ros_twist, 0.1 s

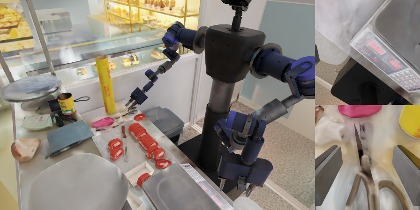R 388 -520 69, 81 -7 -59, -8 -100 0, 48. L 417 476 265, 3 0 -100, 68 -74 2, 90. Camera 897 658 948, -46 -68 -56, -83 56 0

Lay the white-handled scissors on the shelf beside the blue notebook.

right_twist: {linear: {x: 0.018, y: 0.002, z: -0.028}, angular: {x: 0.00, y: 0.00, z: 0.00}}
right_gripper: {position: 0.045}
left_twist: {linear: {x: 0.000, y: 0.000, z: 0.000}, angular: {x: 0.00, y: 0.00, z: 0.00}}
left_gripper: {position: 0.090}
